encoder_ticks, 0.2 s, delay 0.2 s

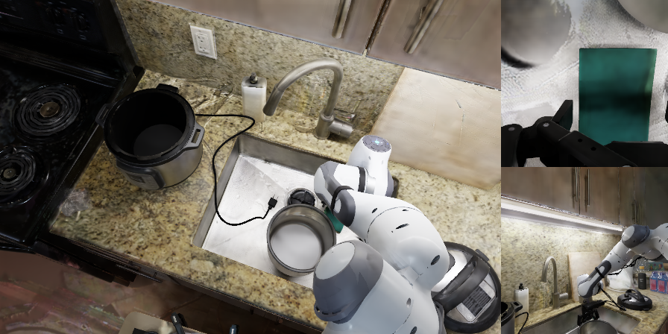R joints 132 -54 -147 -98 -37 127 17, 570 -193 35, -20 4 -98, 22 98 0, 85. Camera 147 -18 1105, 43 11 -90, 25 -97 0
3551,1437,375,937,1628,3497,2243,85

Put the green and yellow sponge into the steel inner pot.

3548,1432,379,941,1625,3492,2245,85
